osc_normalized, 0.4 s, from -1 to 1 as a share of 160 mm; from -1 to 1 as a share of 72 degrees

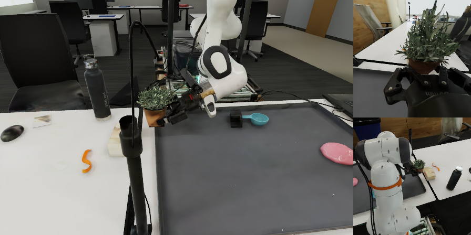R 472 -314 111, 12 -92 -38, -99 -13 2, 73. Camera 1132 -304 507, -85 8 -52, 9 100 0

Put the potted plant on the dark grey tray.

[0.001, 0.664, 0.060, -0.002, -0.003, 0.101, 0.22]
